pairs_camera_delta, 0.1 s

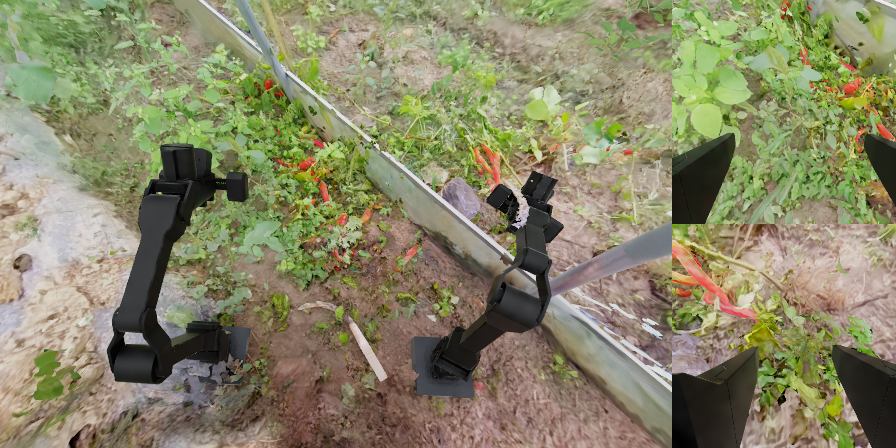R 520 -34 994, 47 -9 88, 72 62 -33, 49. L -282 -110 848, 6 -37 93, 100 6 -4, 86. Camera 996, 0 -47 -88

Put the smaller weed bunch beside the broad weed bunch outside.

R: position x=+0 y=-1 z=+0 rotation rx=-0.1 ry=+0.0 rz=+0.0 grip=+1 | L: position x=+0 y=+0 z=+0 rotation rx=+0.1 ry=+0.0 rz=-0.1
